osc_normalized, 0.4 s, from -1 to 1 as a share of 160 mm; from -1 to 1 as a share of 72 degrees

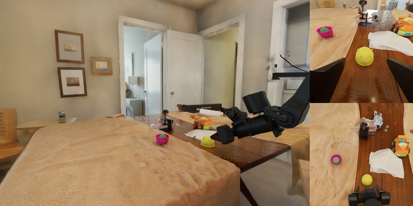R 314 -90 58, 87 -24 -44, -27 -96 -1, 84. Camera 131 559 257, 62 -78 -10, -78 -62 -1

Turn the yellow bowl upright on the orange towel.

[0.123, -0.034, -0.145, -0.010, -0.030, -0.004, -0.95]
